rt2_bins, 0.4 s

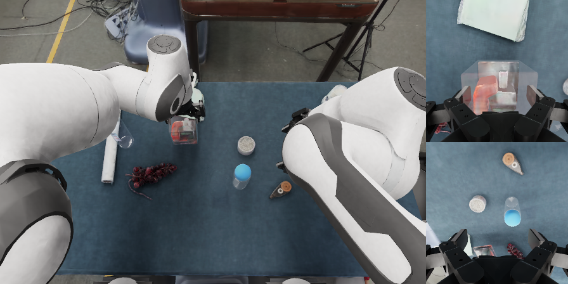R 372 -184 283, 15 27 -95, -97 23 -9, 85. L 525 87 140, 0 0 -100, 7 -100 0, 80. Camera 123 -17 865, 41 1 -91, 1 -100 -1

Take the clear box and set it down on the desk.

0 151 160 107 170 112 95 0 127 110 129 128 129 185 135
